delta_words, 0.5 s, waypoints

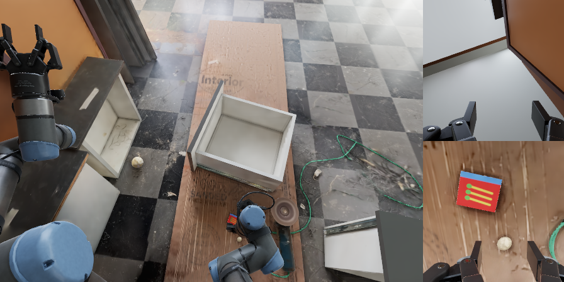R 129 1011 112, -1 100 -4, 98 0 -18, 51. L -459 311 492, -9 -55 83, -96 -16 -21, 61. Camera 1091, 0 87 50, 100 0 0

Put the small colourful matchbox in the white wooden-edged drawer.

R left 1 down 21 near 20 tipaway 2 ccw 4 tipright 1 close 1 L right 0 tipaway 0 close 1
